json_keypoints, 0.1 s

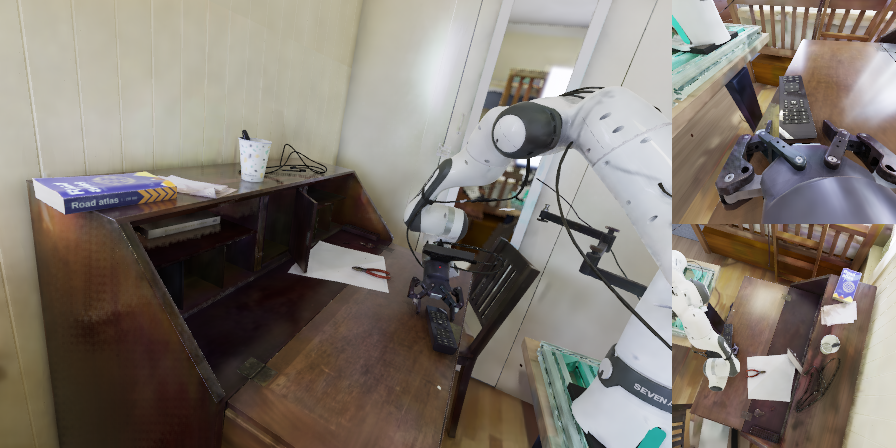R 327 -224 -12, -21 81 -54, 97 24 -1, 88. Camera 359 601 461, 32 -89 -32, -91 -38 17
{"arm": {"points": [352.2, -322.0, 53.3, 275.0, -237.5, -11.6, 379.5, -211.1, -12.1]}}

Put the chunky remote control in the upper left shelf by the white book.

{"arm": {"points": [350.5, -320.4, 53.0, 273.2, -235.9, -11.7, 377.7, -209.5, -12.4]}}
